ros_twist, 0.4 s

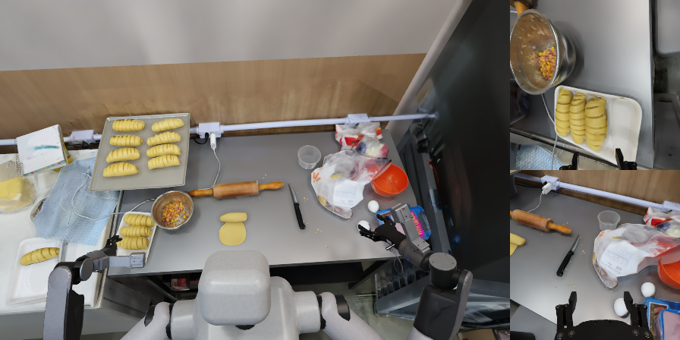R 259 -421 228, 75 33 -57, 41 -91 1, 70. L 263 449 103, 51 -3 -86, -86 5 -51, 56. Camera -97 -18 1144, 54 -3 -84, -6 -100 0

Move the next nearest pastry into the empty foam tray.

right_twist: {linear: {x: 0.000, y: 0.000, z: 0.000}, angular: {x: 0.00, y: 0.00, z: 0.00}}
right_gripper: {position: 0.070}
left_twist: {linear: {x: 0.017, y: -0.004, z: -0.028}, angular: {x: 0.01, y: 0.00, z: 0.00}}
left_gripper: {position: 0.055}
